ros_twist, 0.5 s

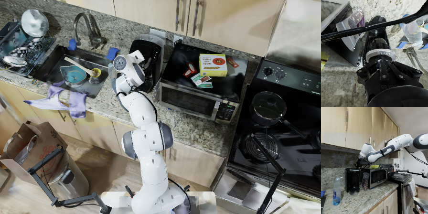R 785 126 314, 63 -17 -75, 26 97 0, 0. Camera -326 -6 1617, 53 0 -85, -1 -100 0

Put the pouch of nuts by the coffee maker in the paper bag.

twist: {linear: {x: -0.139, y: -0.017, z: -0.005}, angular: {x: -0.05, y: -0.15, z: -0.15}}
gripper: {position: 0.015}
